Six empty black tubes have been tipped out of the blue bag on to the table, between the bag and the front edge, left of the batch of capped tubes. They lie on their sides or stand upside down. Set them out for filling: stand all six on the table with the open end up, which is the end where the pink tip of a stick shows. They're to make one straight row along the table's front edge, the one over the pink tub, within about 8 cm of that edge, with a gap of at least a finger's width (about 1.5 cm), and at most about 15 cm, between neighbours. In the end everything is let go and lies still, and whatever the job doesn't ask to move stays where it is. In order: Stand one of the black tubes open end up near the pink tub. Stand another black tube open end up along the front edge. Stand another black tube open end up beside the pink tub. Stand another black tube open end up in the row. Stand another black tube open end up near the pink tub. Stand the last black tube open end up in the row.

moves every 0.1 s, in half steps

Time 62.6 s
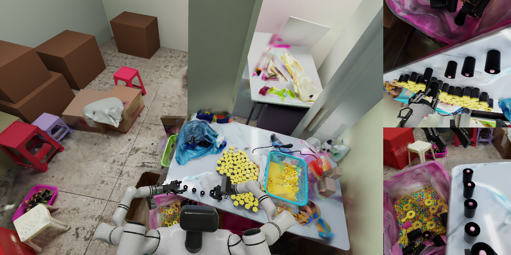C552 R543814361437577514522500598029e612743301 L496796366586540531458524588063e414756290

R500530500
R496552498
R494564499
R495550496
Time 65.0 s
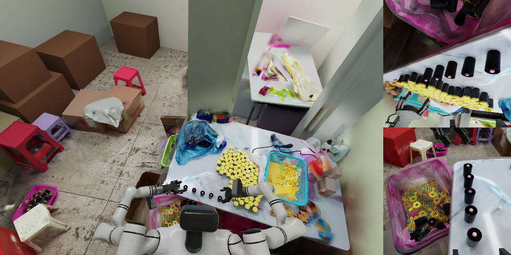C552 R557808355438577514521500598063e619738293 L496796366586540530458524588063e414756290

hold
hold
hold
hold
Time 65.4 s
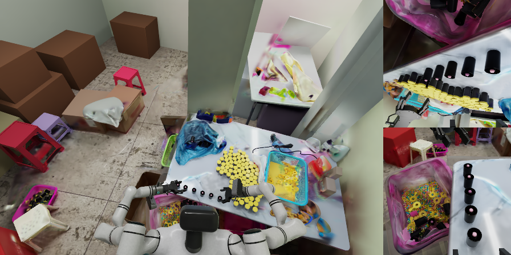C552 R557808355438577514521500598063e619738293 L496796366586540530458524588063e414756290

hold
hold
hold
hold
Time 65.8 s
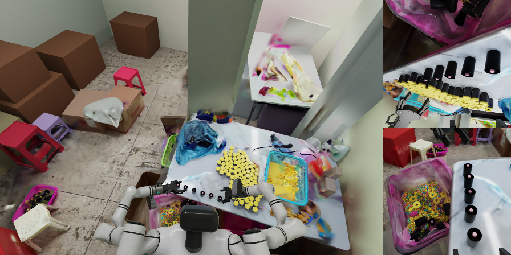C552 R557808355438577514522500598063e619738293 L496796366586540530458524588063e414756290

done
